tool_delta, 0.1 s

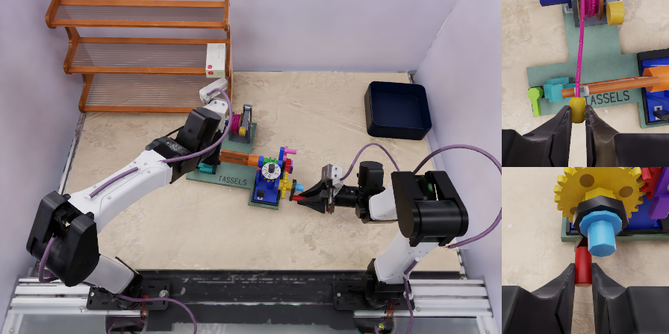R 153 921 409, -97 17 17, 18 1 98, 15. L -88 810 498, 22 69 69, 95 0 -31, 14. Camera 966, 1 88 48, 100 -1 0

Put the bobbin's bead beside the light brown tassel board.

R500500500500500500485 L493504507500501500486
